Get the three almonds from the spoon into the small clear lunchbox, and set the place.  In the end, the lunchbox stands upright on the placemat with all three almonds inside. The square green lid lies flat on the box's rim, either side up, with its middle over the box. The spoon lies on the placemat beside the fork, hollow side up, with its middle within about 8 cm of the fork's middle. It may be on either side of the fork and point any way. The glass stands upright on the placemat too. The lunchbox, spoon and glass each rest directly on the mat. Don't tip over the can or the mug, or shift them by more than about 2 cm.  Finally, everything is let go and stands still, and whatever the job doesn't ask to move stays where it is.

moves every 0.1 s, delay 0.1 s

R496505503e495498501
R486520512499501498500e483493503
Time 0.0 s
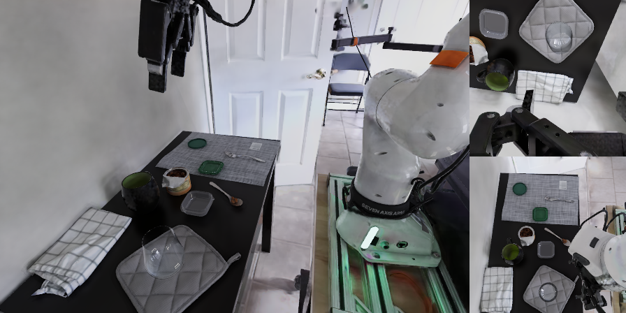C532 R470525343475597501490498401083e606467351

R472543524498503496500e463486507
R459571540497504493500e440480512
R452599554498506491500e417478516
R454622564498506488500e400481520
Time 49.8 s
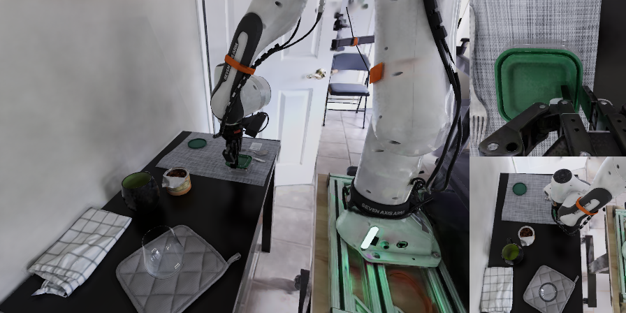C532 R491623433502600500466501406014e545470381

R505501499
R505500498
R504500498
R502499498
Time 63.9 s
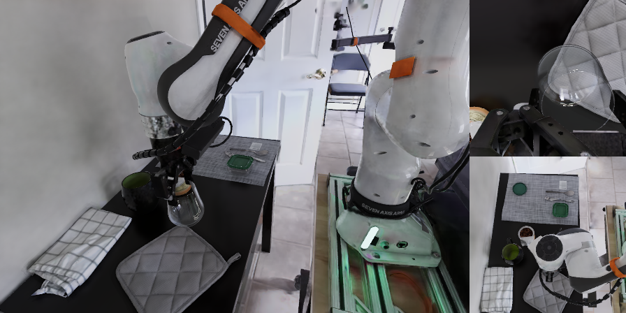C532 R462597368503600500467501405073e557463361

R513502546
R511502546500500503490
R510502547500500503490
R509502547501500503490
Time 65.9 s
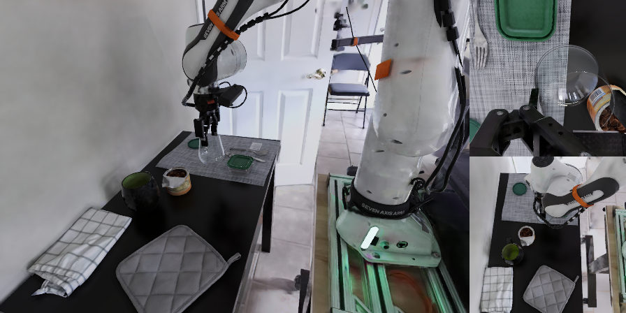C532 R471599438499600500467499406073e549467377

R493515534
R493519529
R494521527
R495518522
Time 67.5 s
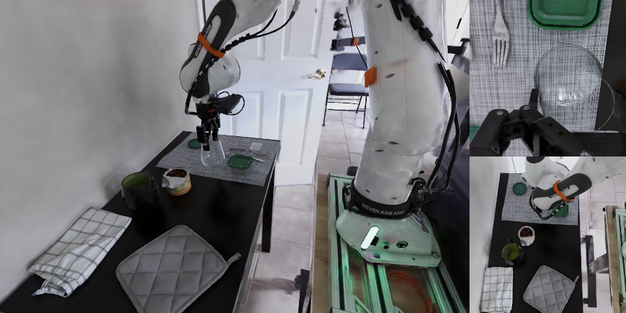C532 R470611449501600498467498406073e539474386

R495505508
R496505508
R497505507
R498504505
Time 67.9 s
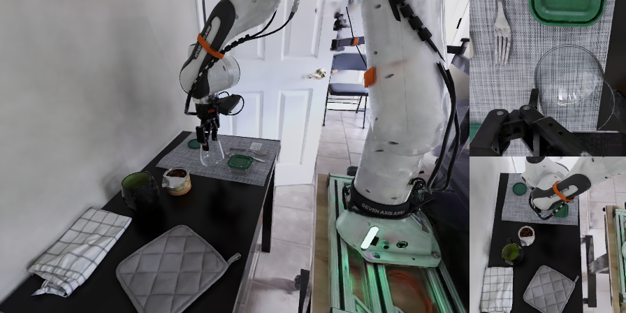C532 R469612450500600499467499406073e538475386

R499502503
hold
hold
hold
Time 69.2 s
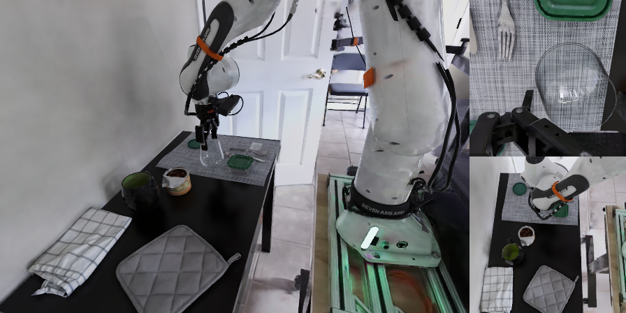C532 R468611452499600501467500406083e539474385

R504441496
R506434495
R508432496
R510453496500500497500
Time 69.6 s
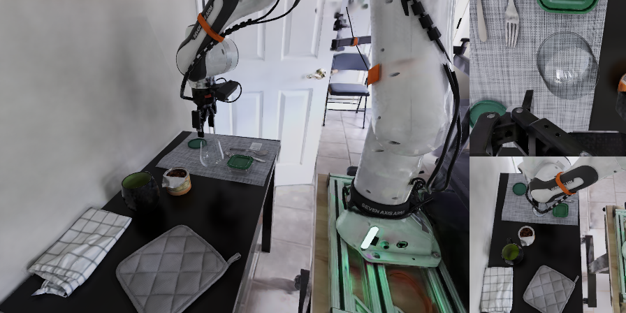C532 R466594452497600500468499405083e544470382

R510474496500501496500
R510491497500501496500
R509500498500502496500
R509502498500502496500
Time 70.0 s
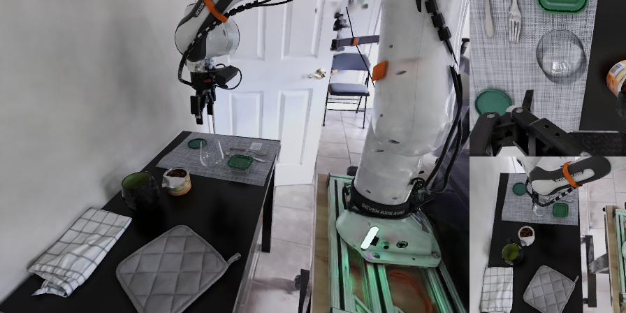C532 R467587451496600500469499405083e549468379

R508502499500502496500
R507502499501502496500
R504501499
hold
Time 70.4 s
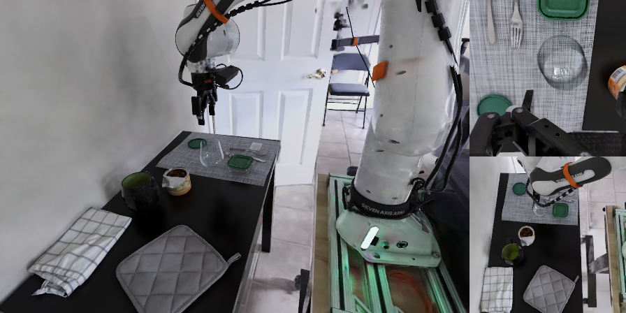C532 R469587451500600500467500405083e549468379

hold
hold
hold
hold
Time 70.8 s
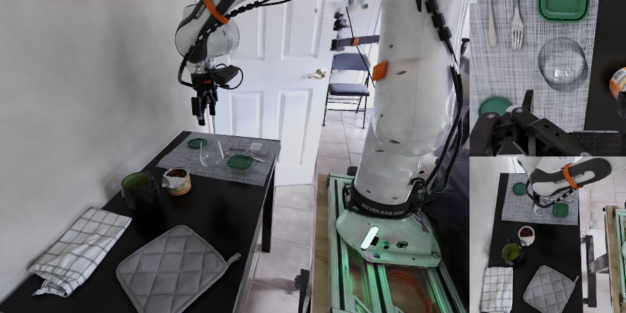C532 R469587451501600500467501406083e549468379

hold
hold
hold
hold
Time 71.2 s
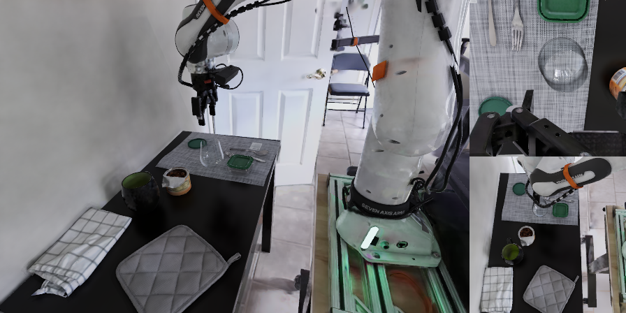C532 R469587451501600500467501406083e549468379

hold
hold
hold
hold
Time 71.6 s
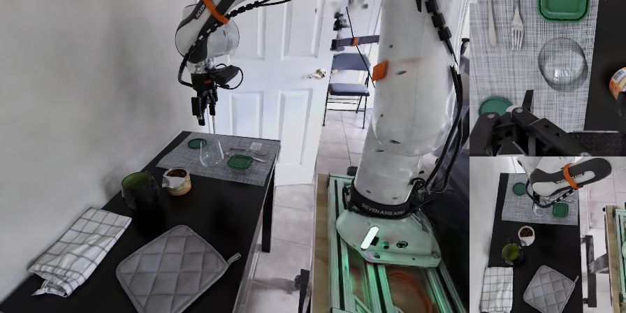C532 R469587451501600500467501406083e549468379

hold
hold
hold
hold
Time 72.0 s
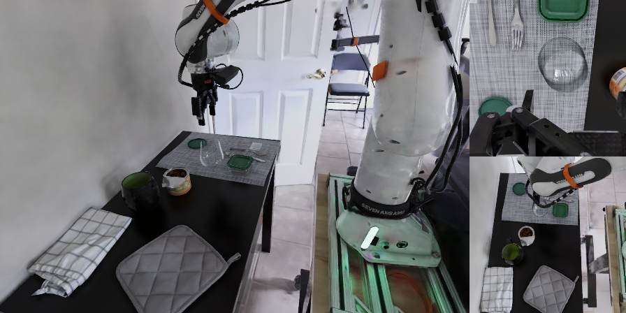C532 R469587451501600500467501406083e549468379

done
